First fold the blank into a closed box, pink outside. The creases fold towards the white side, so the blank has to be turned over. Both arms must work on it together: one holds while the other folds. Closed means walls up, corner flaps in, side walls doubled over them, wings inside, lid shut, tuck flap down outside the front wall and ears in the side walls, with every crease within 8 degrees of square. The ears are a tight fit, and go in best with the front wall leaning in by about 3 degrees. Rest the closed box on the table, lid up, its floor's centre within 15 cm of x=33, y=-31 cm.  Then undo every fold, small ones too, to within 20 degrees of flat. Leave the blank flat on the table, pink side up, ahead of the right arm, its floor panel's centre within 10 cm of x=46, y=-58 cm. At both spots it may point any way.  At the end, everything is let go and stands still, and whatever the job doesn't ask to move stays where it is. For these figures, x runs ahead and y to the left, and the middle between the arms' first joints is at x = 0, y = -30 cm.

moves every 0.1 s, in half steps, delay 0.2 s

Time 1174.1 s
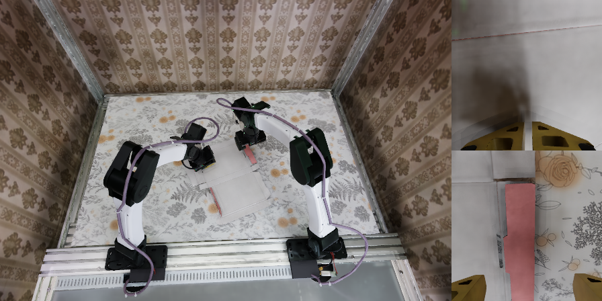C560 R526722384504599516593490536055 L487735370544588519582452531000

L467556460486502515500
L467556460486502515500
L467556460486502515500
L467556460486502515500
L467556460486502515500
R498518499 L461558458486502515500
R498532499 L457560457486502515500
R498534499 L455560456486502515500
R498540499 L454560455486502515500
R496540502 L453560452486502515500
R494538501 L453560452486502515500
R494536501 L452562451485502516500
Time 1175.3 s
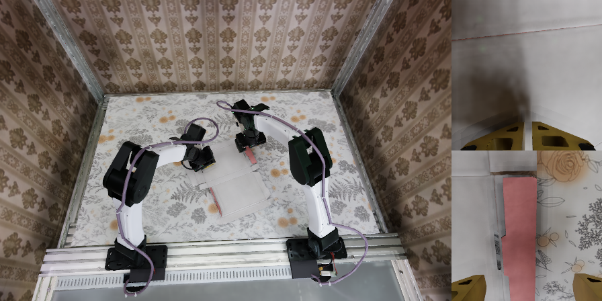C560 R527726383505599514593490536055 L487735370546587520581450530000

R493530502 L450562450484502518500
R495530504 L450562450483502520500
R496530502 L450562450483502520500
R497532500 L450562450483502520500
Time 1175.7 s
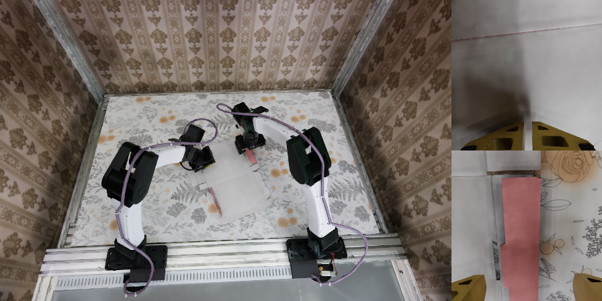C560 R527729383505599515593490536055 L487735370547586521581449529000

R497528500 L450562450482502521500
R497522500 L450562450482502521500
R497518500 L450562450480500520500
R497516500 L450562450480500520500
